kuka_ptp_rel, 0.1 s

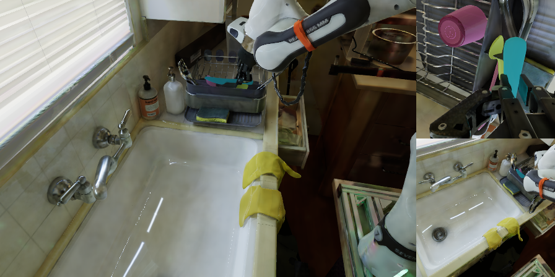R joints 4 -2 -42 -128 -15 151 -45, 480 -400 383, 25 -35 -90, -26 87 -41, 18. Camera 391 433 828, 18 -73 -66, -97 -24 0

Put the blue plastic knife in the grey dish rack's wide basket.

PTP_REL {A1 -0.84, A2 1.66, A3 -0.24, A4 1.38, A5 2.82, A6 0.15, A7 -1.46}
GRIP(0.0)
